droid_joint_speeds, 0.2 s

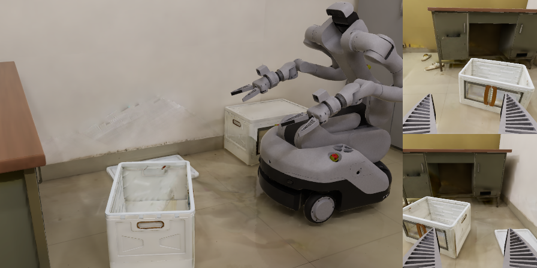R joints -108 1 6 -166 3 -38 4, 402 -249 565, 94 1 -35, 1 -100 1, 119. L joints 106 -2 -6 -164 -3 39 -3, 405 255 547, 93 1 -37, 2 -100 1, 119. Base. Camera 1386 1657 1133, -35 -87 -34, -93 38 0

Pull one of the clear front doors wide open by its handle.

[0.00, 0.00, 0.00, -0.01, 0.00, -0.01, 0.00, 0.01, -0.01, 0.00, 0.00, -0.01, 0.00, 0.01, 0.00, 0.01, 0.026, 0.037, -0.04]
